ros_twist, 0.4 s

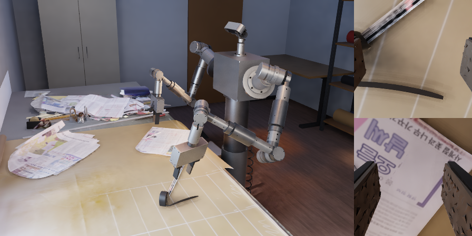R 356 -301 66, 9 0 -100, -2 -100 0, 40. L 468 461 115, 12 -33 -94, -95 -32 -1, 62. Camera 935 1678 837, -32 -88 -34, -94 34 0

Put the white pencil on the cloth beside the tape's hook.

right_twist: {linear: {x: 0.105, y: 0.205, z: -0.060}, angular: {x: 0.01, y: 0.02, z: 1.15}}
right_gripper: {position: 0.040}
left_twist: {linear: {x: 0.000, y: 0.000, z: 0.000}, angular: {x: 0.00, y: 0.00, z: 0.00}}
left_gripper: {position: 0.063}
